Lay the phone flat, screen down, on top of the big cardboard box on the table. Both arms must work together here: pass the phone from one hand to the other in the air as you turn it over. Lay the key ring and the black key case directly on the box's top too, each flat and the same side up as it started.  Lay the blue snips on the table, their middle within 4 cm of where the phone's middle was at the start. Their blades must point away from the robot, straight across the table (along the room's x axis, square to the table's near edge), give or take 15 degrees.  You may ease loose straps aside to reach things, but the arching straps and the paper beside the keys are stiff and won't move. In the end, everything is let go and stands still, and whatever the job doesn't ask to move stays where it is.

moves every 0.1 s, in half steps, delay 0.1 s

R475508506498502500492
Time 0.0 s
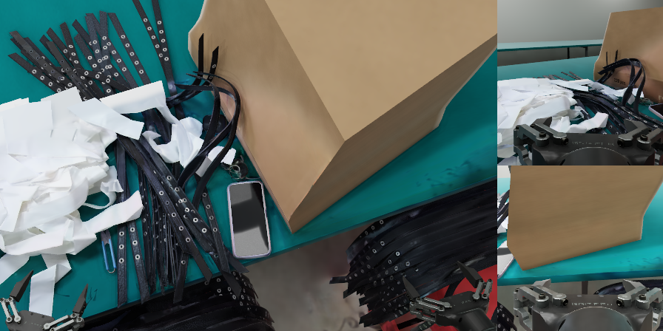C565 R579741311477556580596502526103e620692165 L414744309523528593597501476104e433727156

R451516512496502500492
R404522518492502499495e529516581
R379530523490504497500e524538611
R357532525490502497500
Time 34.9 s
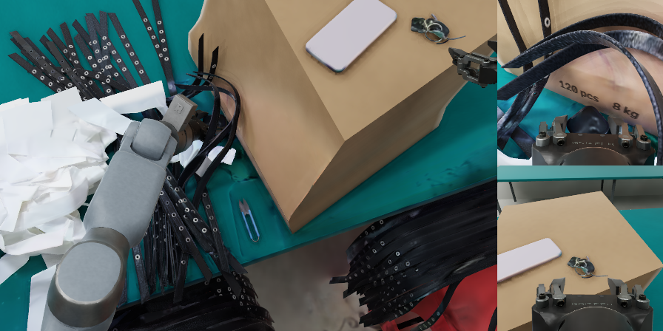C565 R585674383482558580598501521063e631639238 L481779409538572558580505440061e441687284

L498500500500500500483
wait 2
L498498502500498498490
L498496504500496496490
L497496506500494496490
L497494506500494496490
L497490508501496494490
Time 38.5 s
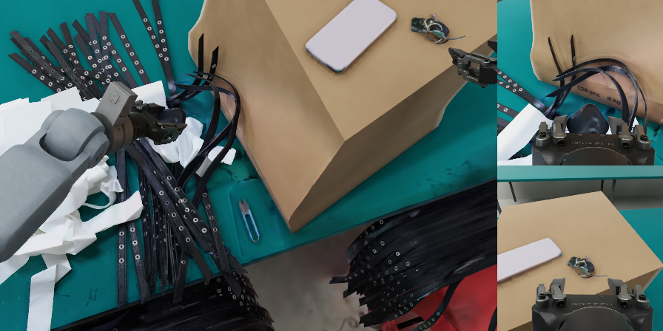C565 R585674383482558580598501521063e631639238 L461740388541573555577505436061e392657270

L551382418504512498490
L572384434502514498490
L581386451502514500490
L595388468502514500490e523440514
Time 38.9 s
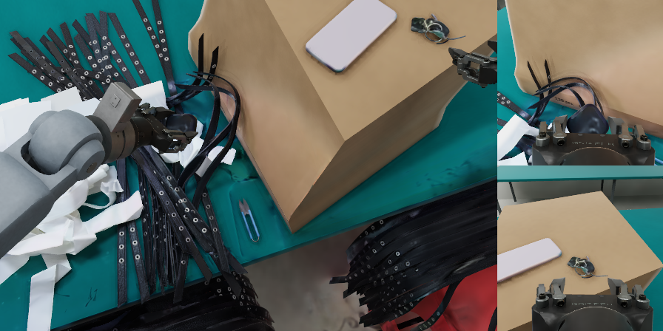C565 R585674383482558580598501521063e631639238 L471718373545573552572505431061e384648263

L602392477502514500490e538428523
L598398483502514502490
L594402484502514500490
L595404488502514500490
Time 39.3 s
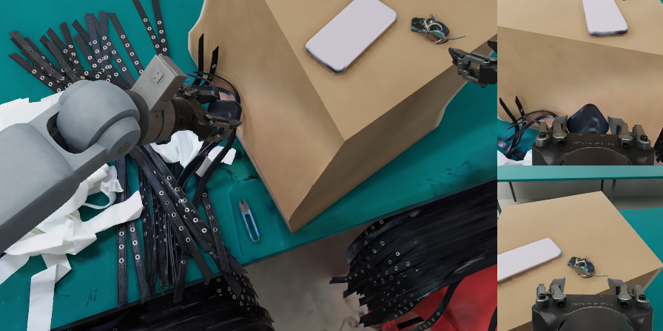C565 R585674383482558580598501521063e631639238 L493697367551573546564504423061e392634267

L597408491502514502490e575404515
L611428498504516502490e588426524
L620446511504518500490
L623478517500518500490
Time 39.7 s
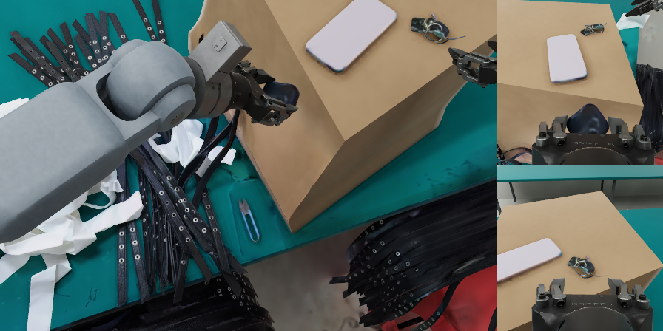C565 R585674383482558580598501521063e631639238 L517681364556573540554505416061e408619272

L624492527502518500490
L600510527502514500490
L574520527500508498490e580502521
L544532524e555502513
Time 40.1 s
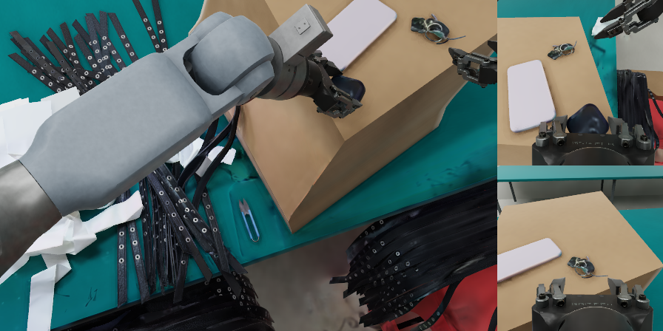C565 R585674383482558580598501521063e631639238 L541681367561573532542505409061e428619280

L524542520
L509534515
L501528508
L497512506e506494499
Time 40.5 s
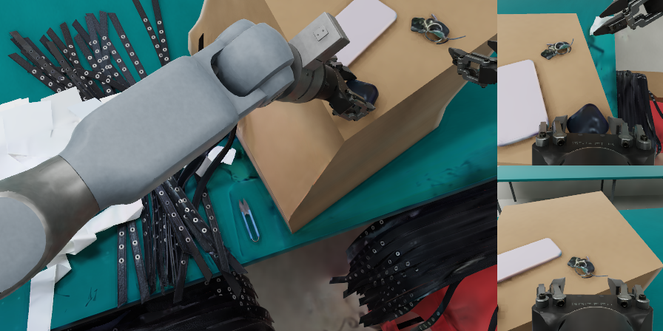C565 R585674383482558580598501521063e631639238 L546688369561572532542505409061e435621283

L498508504e506490497
L496506504
L496504502
L496504502
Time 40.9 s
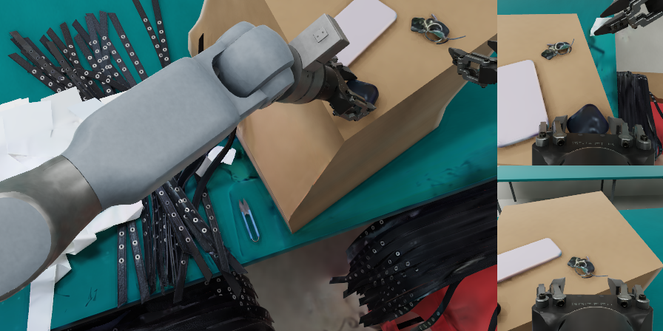C565 R585674383482558580598501521063e631639238 L547689370561572532542505409061e436620282

L496506502
L496504502
L496504502
L496504502
L496504502
L496504502
L496504502
L496504502
L498502502
L498502502
L496502502
L496502502
L498502502
hold
L498502502500500500516
L498502502500500500516
L500500500500500500512
L506488499
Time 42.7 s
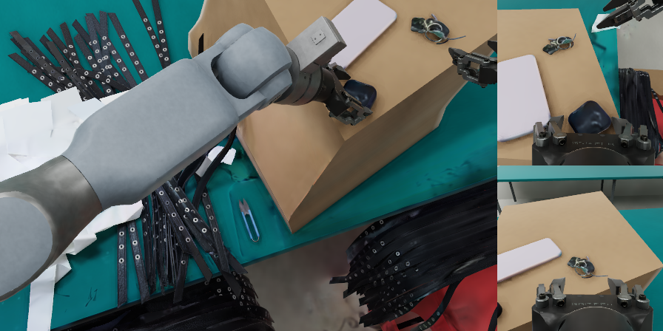C565 R585674383482558580598501521063e631639238 L545691370560573532542505410073e436620282

L508488499
L506492499
L504496498
L502496498
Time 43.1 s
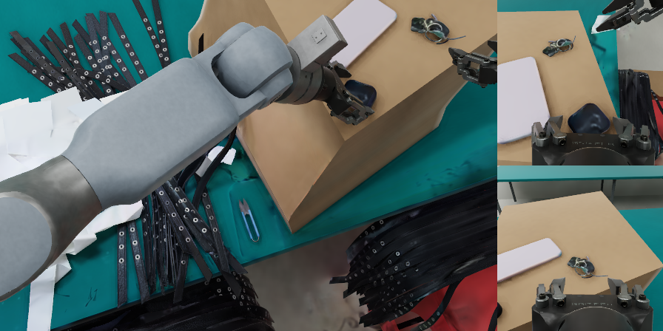C565 R585674383482558580598501521063e631639238 L546690370561573532542505410074e436620282

hold
L491482493
L481468486
L470450481
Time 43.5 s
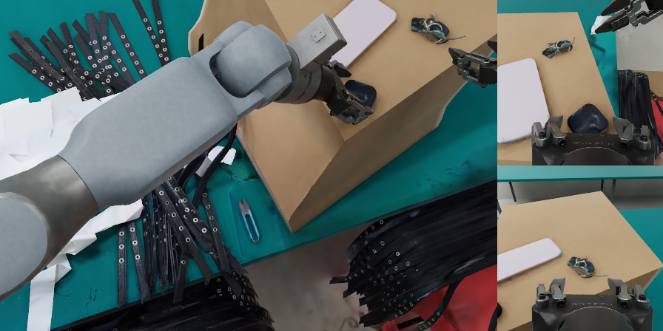C565 R585674383482558580598501521063e631639238 L545687369561572533542505409074e435618281

L464448473
L455440462e458442458
L448436451e454434448
L455450462
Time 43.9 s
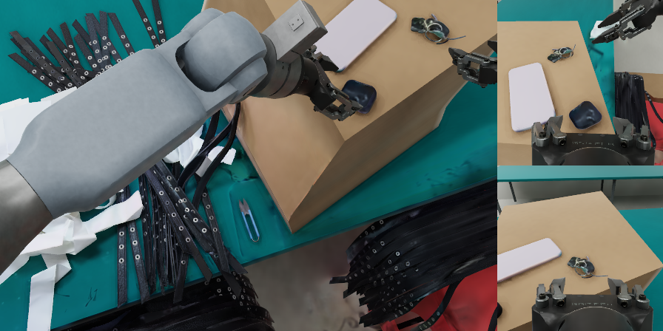C565 R585674383482558580598501521063e631639238 L537675364561572533542505410074e427610275

L468470471
L485494483e496476480
L493500493e505482488
L496506498
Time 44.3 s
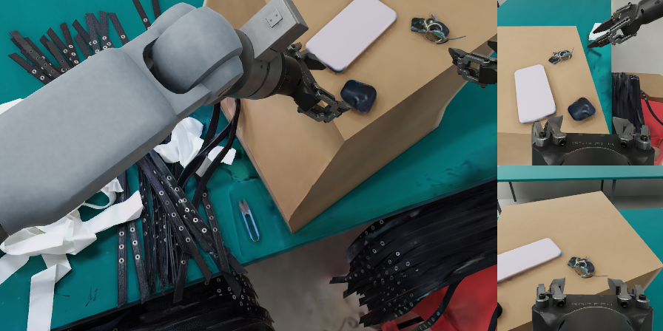C565 R585674383482558580598501521063e631639238 L531669359561572533542505409074e423603269

L498504498
hold
hold
hold
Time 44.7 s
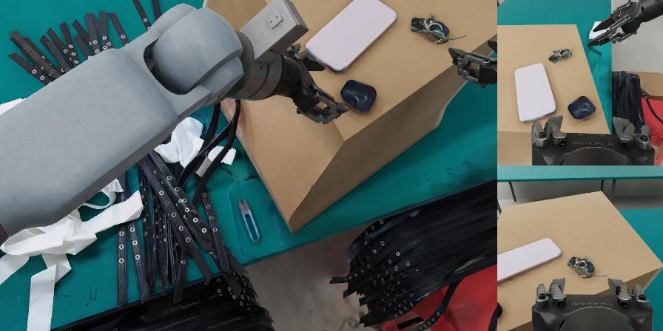C565 R585674383482558580598501521063e631639238 L531669359561572533542505409074e423603269

hold
hold
hold
hold
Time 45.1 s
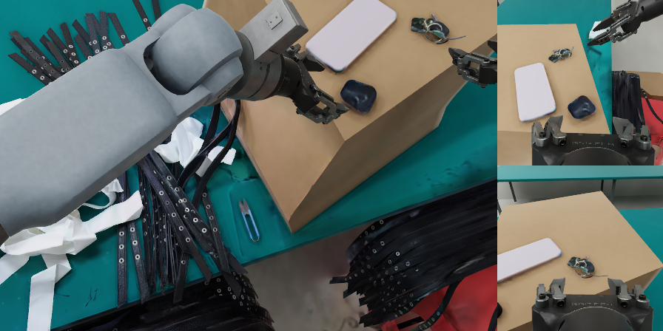C565 R585674383482558580598501521063e631639238 L531669359561572532542505409074e423603269

hold
hold
hold
hold
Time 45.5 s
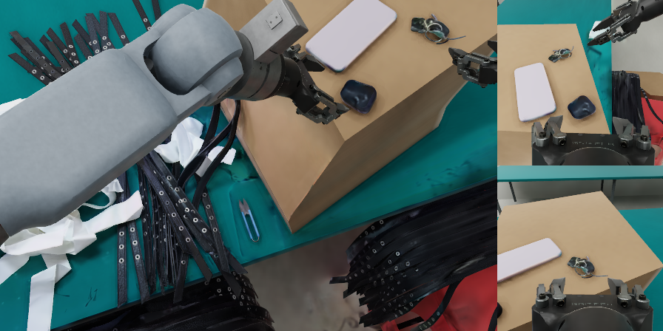C565 R585674383482558580598501521063e631639238 L531669359561572532542505409074e423603269

done
